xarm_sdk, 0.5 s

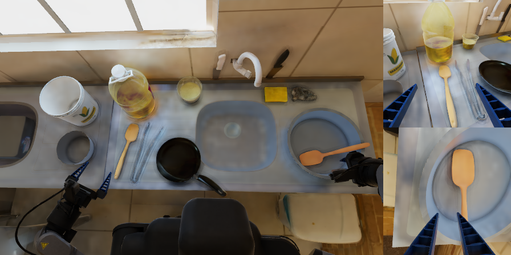R 283 -552 105, 24 2 -97, 93 29 24, 32. L 244 418 166, 89 -36 -26, -37 -93 0, 101. Camera 150 -15 1054, 29 7 -95, 2 -100 -7
right.set_servo_cartesian([283.3, -552.2, 105.3, 166.3, 2.9, 106.4])
right.set_gripper_position(265)
left.set_servo_cartesian([243.7, 417.5, 165.9, -179.6, -74.6, -22.3])
left.set_gripper_position(850)

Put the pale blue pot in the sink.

right.set_servo_cartesian([262.3, -558.4, 104.9, 163.5, -1.7, 107.1])
right.set_gripper_position(271)
